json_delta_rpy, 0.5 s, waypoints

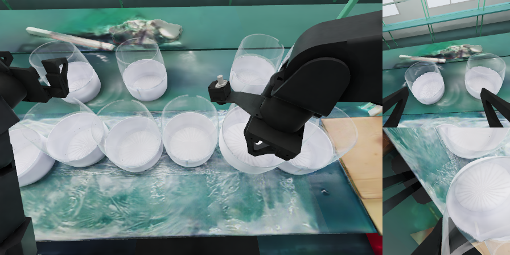R 337 -89 242, -13 10 -99, 86 -48 -16, 7. L 508 334 297, 97 5 -22, 2 -99 -16, 99. Base. Camera 219 23 524, 50 0 -87, -1 -100 -1

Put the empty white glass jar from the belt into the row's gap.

{"right": {"position": {"x": -7.7, "y": -4.5, "z": -60.1}, "rotation": {"roll": -1.1, "pitch": 1.7, "yaw": 0.0}, "grip": 0.00}, "left": {"position": {"x": 0.0, "y": 0.0, "z": -0.2}, "rotation": {"roll": 0.0, "pitch": 0.1, "yaw": 0.0}, "grip": 1.00}}
